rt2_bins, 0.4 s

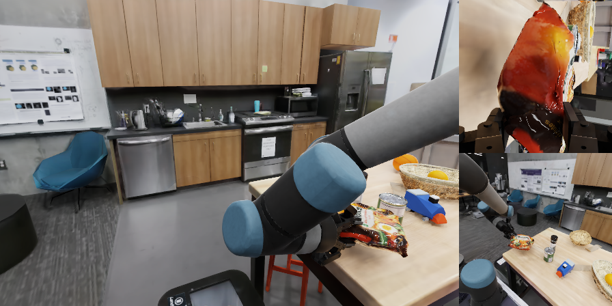R 305 102 97, 0 -93 -37, 3 -37 93, 38. Camera 76 510 399, 84 -45 -30, -48 -88 -2

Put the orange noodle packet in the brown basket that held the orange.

0 156 99 164 146 133 169 255
